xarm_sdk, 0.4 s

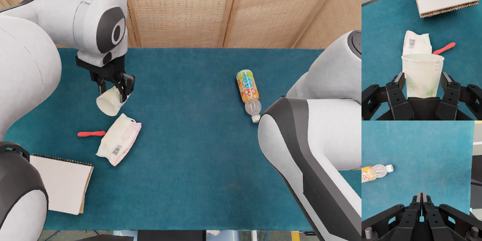R 381 -235 294, 0 0 -100, -100 1 0, 2. L 496 218 195, -38 12 -92, 34 94 -2, 60. Camera 169 -10 868, 36 2 -93, 8 -100 1
right.set_servo_cartesian([380.5, -234.6, 293.7, -179.7, -0.2, -90.4])
right.set_gripper_position(16)
left.set_servo_cartesian([495.8, 217.5, 194.7, -178.7, -23.4, 159.8])
left.set_gripper_position(598)

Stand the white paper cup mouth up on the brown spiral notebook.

right.set_servo_cartesian([380.3, -234.5, 293.7, -179.8, -0.2, -90.4])
right.set_gripper_position(0)
left.set_servo_cartesian([454.0, 253.4, 199.6, -177.2, -37.6, 161.9])
left.set_gripper_position(596)
